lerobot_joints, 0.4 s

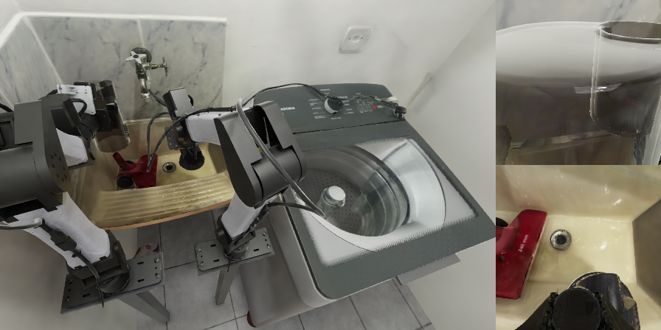R joints 18 82 44 -14 6 10, 352 -55 281, 62 7 -78, 10 -100 -2, 27. L joints 9 92 36 43 19 3, 449 162 355, 96 -17 -20, -17 -98 3, 82. Camera -185 -32 820, 57 -29 -77, -29 -95 14
{"right_j1.pos": 17.6, "right_j2.pos": 81.6, "right_j3.pos": 44.5, "right_j4.pos": -14.4, "right_j5.pos": 6.3, "right_j6.pos": 9.6, "right_grip.pos": 28, "left_j1.pos": 9.3, "left_j2.pos": 92.0, "left_j3.pos": 36.5, "left_j4.pos": 43.5, "left_j5.pos": 18.5, "left_j6.pos": 2.9, "left_grip.pos": 87}

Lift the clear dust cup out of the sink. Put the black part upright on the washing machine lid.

{"right_j1.pos": 16.4, "right_j2.pos": 75.9, "right_j3.pos": 44.6, "right_j4.pos": -23.3, "right_j5.pos": 8.1, "right_j6.pos": 11.9, "right_grip.pos": 10, "left_j1.pos": 9.6, "left_j2.pos": 89.8, "left_j3.pos": 35.9, "left_j4.pos": 44.0, "left_j5.pos": 20.8, "left_j6.pos": 3.7, "left_grip.pos": 73}
